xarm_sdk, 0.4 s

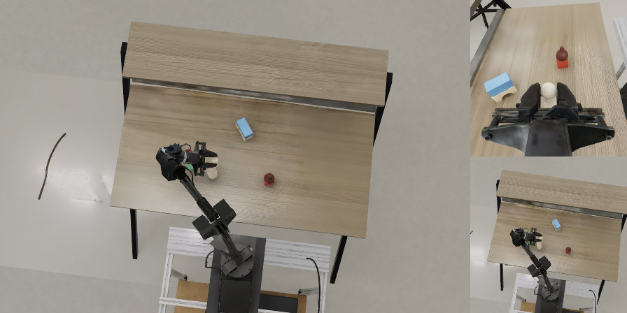R 280 91 166, 7 -84 -54, -99 -2 -11, 18. Camera -116 0 2019, 22 1 -98, 6 -100 0
arm.set_servo_cartesian([280.3, 90.6, 166.3, -168.6, -56.2, -98.6])
arm.set_gripper_position(312)

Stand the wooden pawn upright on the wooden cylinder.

arm.set_servo_cartesian([271.6, 99.4, 158.8, -173.9, -60.7, -91.7])
arm.set_gripper_position(77)
